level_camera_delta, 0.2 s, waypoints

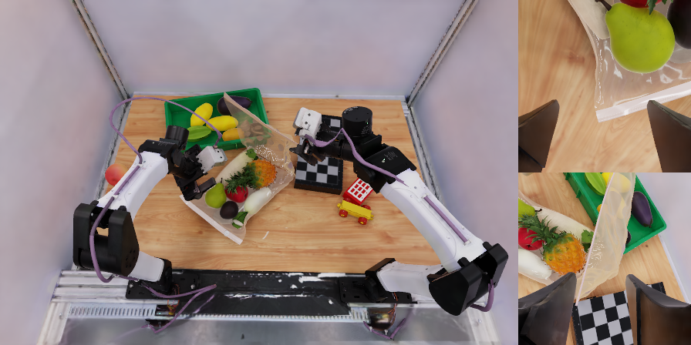R 98 644 477, -78 36 50, 35 -41 84, 46. L -192 845 460, 35 91 24, 43 7 -90, 86. Camera 959, 0 86 51, 100 -1 0

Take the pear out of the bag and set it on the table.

R500500500500500500499 L515516481491503504501
